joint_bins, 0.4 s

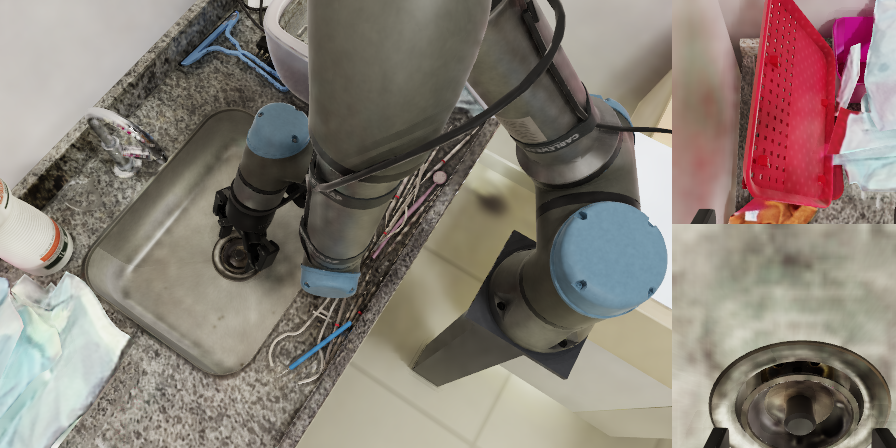R joints -63 -129 -135 13 106 138, 454 -140 13, 12 37 -92, -95 31 0, 74. L joints -45 -53 -111 -85 71 41, 372 364 538, 50 0 -87, 0 -100 0, 88. Camera 157 4 874, 20 -30 -93, -83 -55 0

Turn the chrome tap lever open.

128 137 127 120 128 128 215 128 128 128 128 128 128 255
